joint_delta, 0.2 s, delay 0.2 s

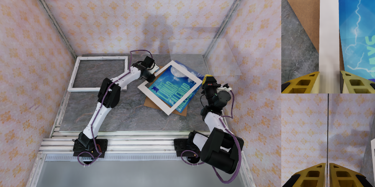R joints -26 63 19 49 -26 92, 340 -385 249, 100 1 7, 7 1 -100, 2. L joints -34 144 127 -41 6 8, 476 -81 54, 35 -39 -85, -74 -68 1, 23. Camera -112 3 852, 49 0 -87, 0 -100 0

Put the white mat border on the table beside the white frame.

R500500500500500500498 L499502499510499500477
